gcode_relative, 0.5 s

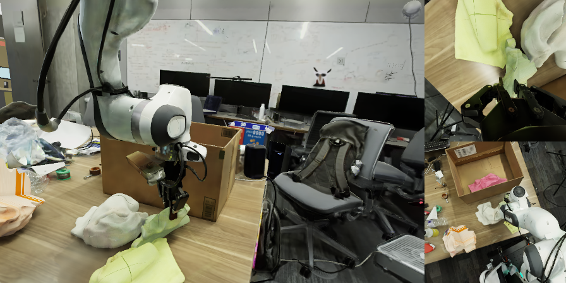R 508 -101 86, 0 -1 -100, 66 75 0, 23. Camera 3 -264 436, 96 12 -25, 15 -99 9

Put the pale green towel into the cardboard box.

G91 G1 X1.1 Y-0.1 Z93.2 A0.1 B0.0 C-0.1 S0.0
